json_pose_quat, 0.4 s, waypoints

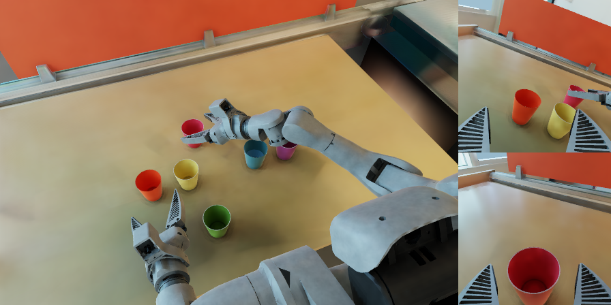R 654 80 87, 67 51 -53, 61 -79 0, 118. L 357 263 169, 93 1 -37, 13 -94 31, 119. Camera -57 209 903, 56 -20 -80, -34 -94 0
{"right": {"position": [0.654, 0.080, 0.087], "rotation": [0.153, -0.829, -0.282, -0.457], "gripper": 0.118}, "left": {"position": [0.357, 0.263, 0.169], "rotation": [0.093, 0.814, 0.146, 0.555], "gripper": 0.119}}

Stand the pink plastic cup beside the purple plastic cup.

{"right": {"position": [0.668, 0.092, 0.074], "rotation": [0.157, -0.828, -0.280, -0.460], "gripper": 0.120}}
